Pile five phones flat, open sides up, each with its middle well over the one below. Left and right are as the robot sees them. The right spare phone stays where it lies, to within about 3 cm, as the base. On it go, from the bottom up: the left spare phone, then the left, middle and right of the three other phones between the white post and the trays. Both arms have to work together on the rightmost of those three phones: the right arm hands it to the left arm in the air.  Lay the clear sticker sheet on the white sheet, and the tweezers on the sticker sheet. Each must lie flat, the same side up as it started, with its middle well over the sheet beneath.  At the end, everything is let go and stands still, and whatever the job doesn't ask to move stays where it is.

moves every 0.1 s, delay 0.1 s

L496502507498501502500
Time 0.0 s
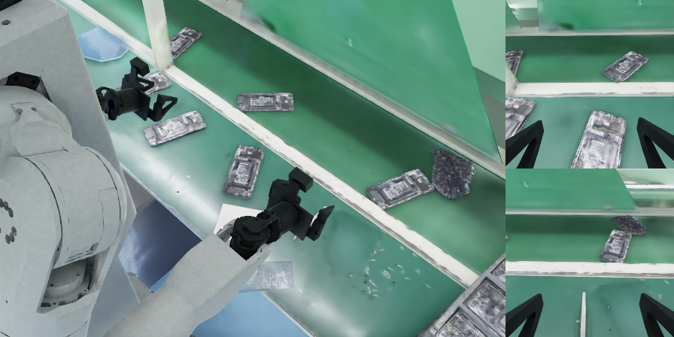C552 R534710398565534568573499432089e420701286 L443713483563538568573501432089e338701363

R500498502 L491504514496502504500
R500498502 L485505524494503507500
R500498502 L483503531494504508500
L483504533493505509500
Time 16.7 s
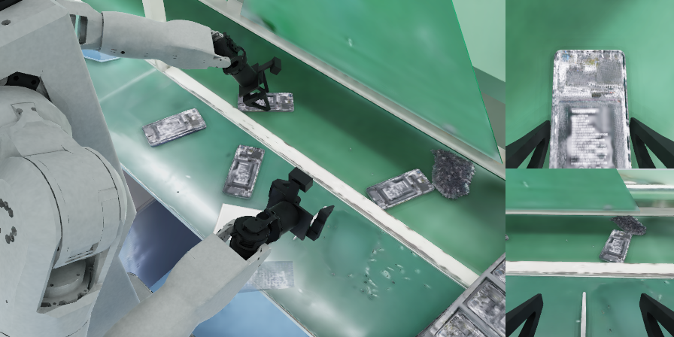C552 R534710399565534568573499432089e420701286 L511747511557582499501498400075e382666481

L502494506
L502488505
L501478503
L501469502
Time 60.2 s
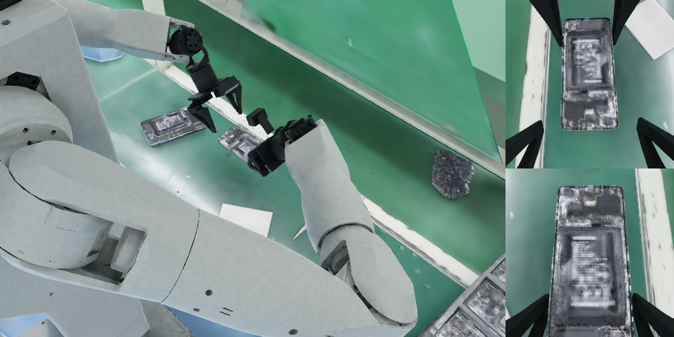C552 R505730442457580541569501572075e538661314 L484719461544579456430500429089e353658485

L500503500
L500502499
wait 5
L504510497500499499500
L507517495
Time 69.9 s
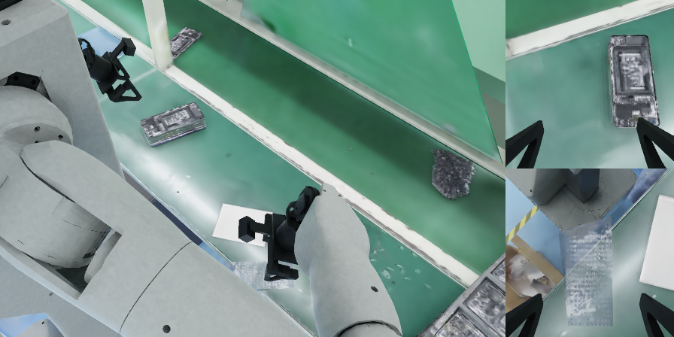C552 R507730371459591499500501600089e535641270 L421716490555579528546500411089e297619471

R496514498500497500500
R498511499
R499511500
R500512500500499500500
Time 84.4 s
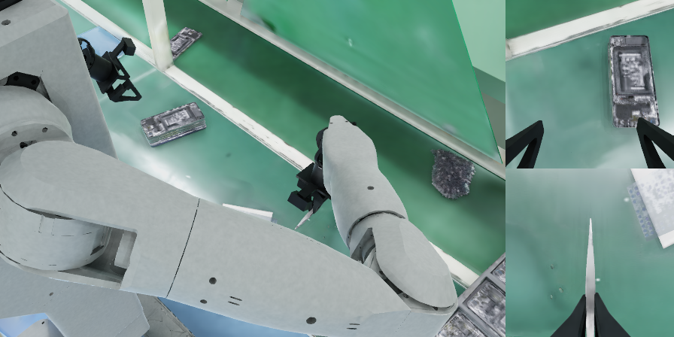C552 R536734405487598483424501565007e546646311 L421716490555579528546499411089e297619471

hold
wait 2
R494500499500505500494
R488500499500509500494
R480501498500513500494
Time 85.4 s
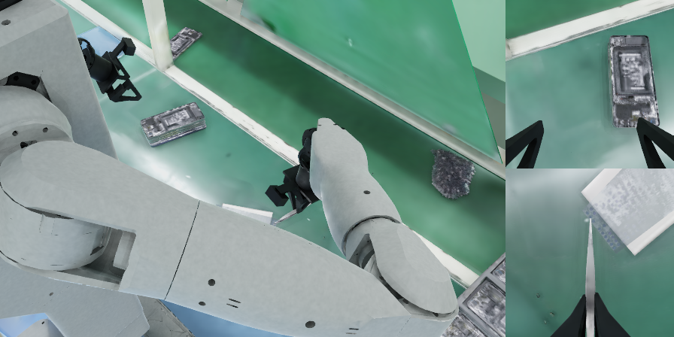C552 R525734405483598488445501584007e545646309 L421716490555579528546499411089e297619471

R473500497500518500494
R473501497500518501494
R473501497500518501494
R474501497500518500494e493512490
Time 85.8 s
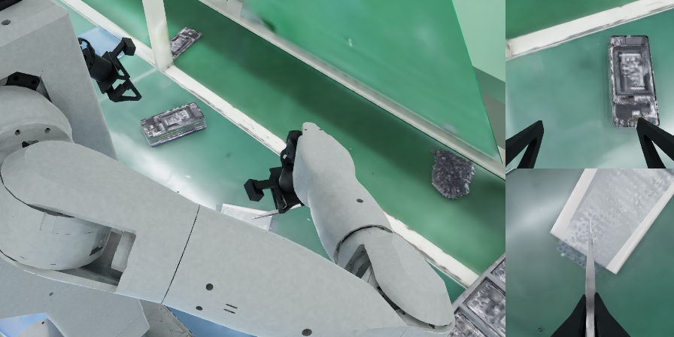C552 R515734404481598493469501595007e544648306 L421716490555579528546499411089e297619471

R473502497500518500494e492513491
R471505495499518501494
R470507494499518501494
R472508496500518501494
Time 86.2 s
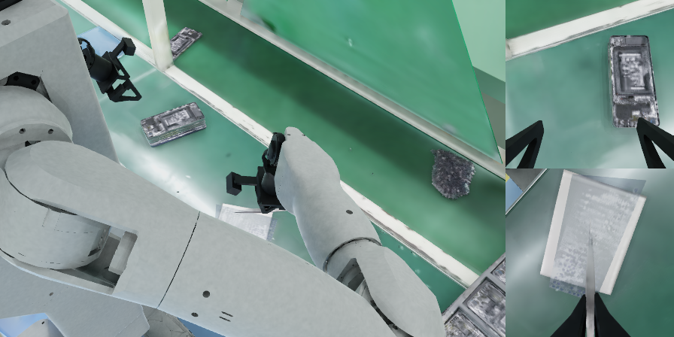C552 R507734404480598498493500600007e542652303 L421716490555579528546499411089e297619471

R475508497500516501494
R483507497499510501494
R489509498499506501494
R493511501500504500494
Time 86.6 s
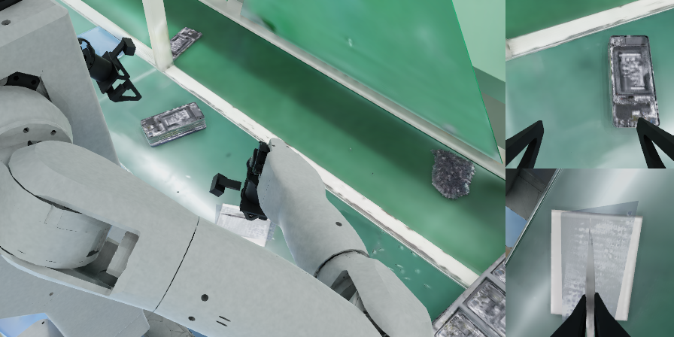C552 R498738402480598502515502599007e539656301 L421716490555579528546499411089e297619471

R494511501501503500494
R494510501500502500494
R496509499499503500494
R497508500
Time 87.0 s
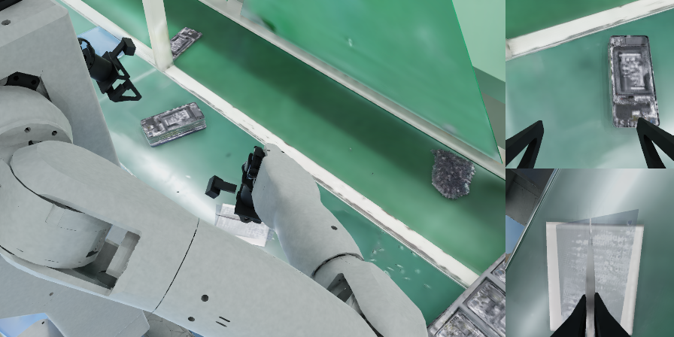C552 R495740402479598503519501598007e538658301 L421716490555579528546499411089e297619471

R496506501501501500494
R497506500
R499507500
R500505500
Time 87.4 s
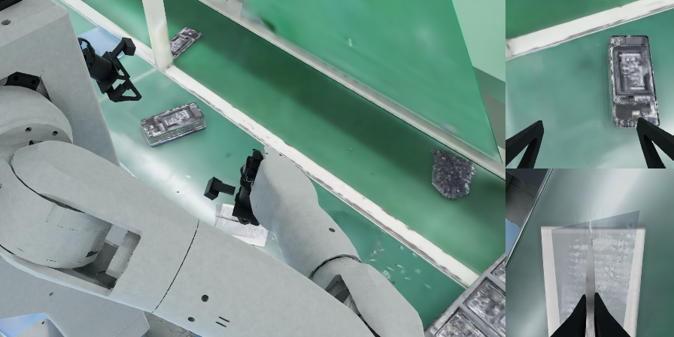C552 R494743402480598504521500598007e537659301 L421716490555579528546499411089e297619471

R500503501
hold
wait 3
R500501500499500500519
R500501500499500500519
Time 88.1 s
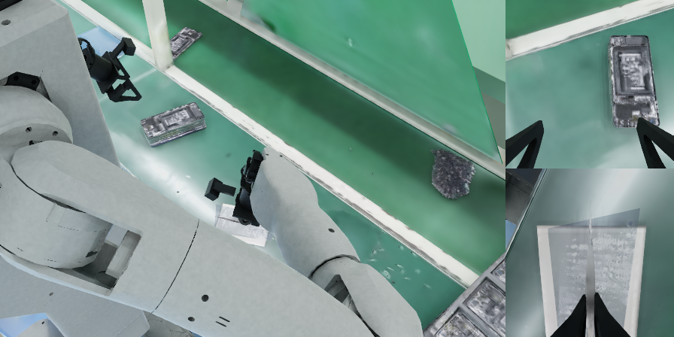C552 R495744403480598504522500598008e537659301 L421716490555579528546499411089e297619471

R500500500500500500516
hold
hold
hold
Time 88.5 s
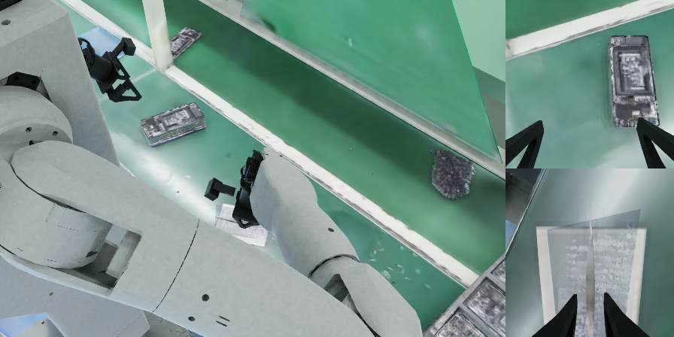C552 R494744403480598504522501598024e537659301 L421716490555579528546499411089e297619471

hold
R500491500
R500483500
R501473499
R505465501
R508462501
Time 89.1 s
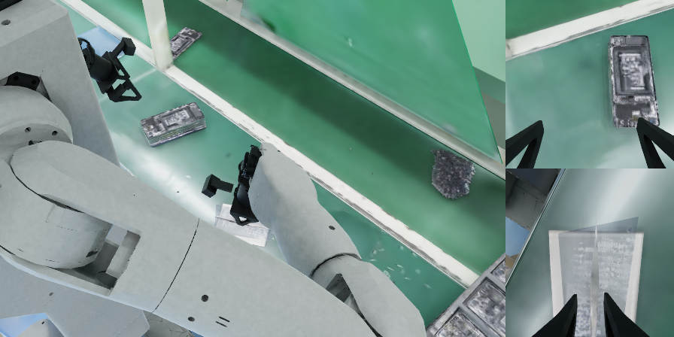C552 R494738402479598503521501598024e538658301 L421716490555579528546499411089e297619471

R508463500
R506469499
R505475499
R503487499
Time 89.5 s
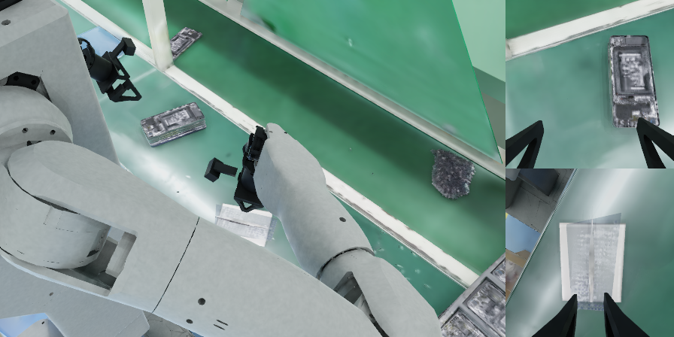C552 R496725402480598504521501598024e541652299 L421716490555579528546499411089e297619471

R501495499
hold
hold
hold
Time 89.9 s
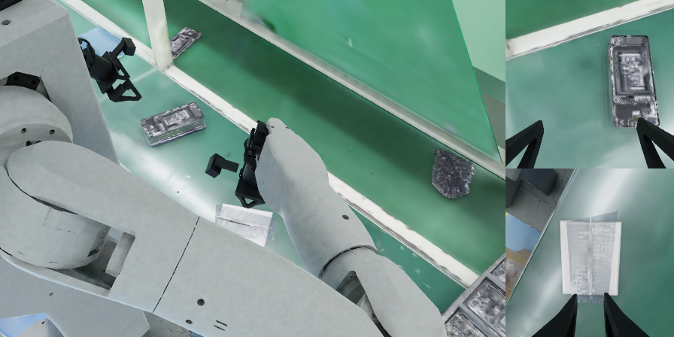C552 R497722403480598504521500598024e541651299 L421716490555579528546499411089e297619471

hold
hold
hold
hold
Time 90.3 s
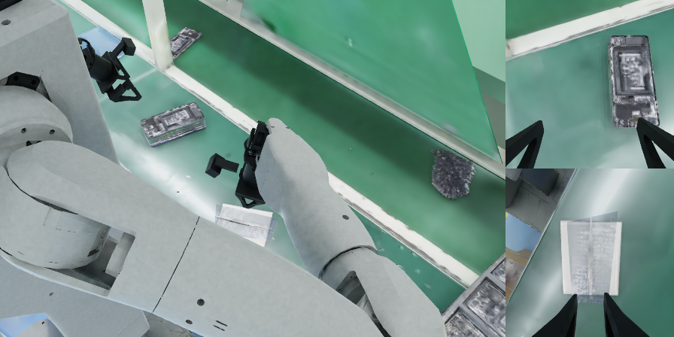C552 R497722403480598504521500598024e541651299 L421716490555579528546499411089e297619471

hold
hold
hold
hold
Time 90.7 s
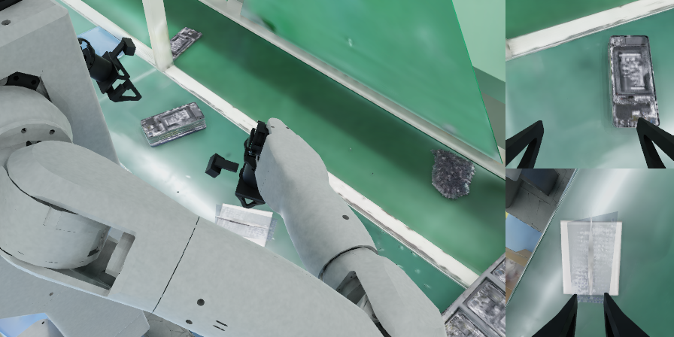C552 R497722403480598504521500598024e541651299 L421716490555579528546499411089e297619471

hold
hold
hold
hold
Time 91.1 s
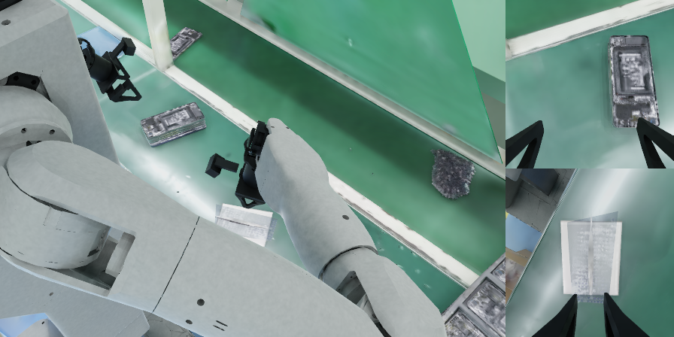C552 R497722403480598504521500598024e541651299 L421716490555579528546499411089e297619471

done
